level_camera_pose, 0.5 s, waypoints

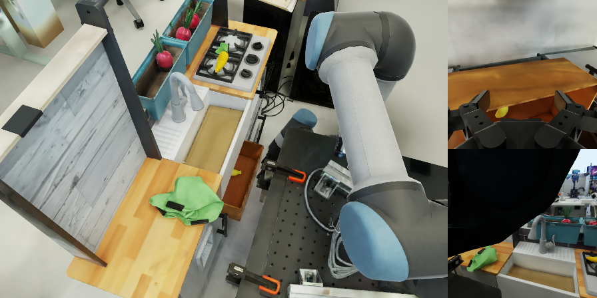R 145 1088 620, -44 88 -18, -29 -33 -90, 85. Camera 1227, 0 83 55, 100 0 0
R536772405456588482471467410085

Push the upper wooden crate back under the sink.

R535780403457588481471467410085
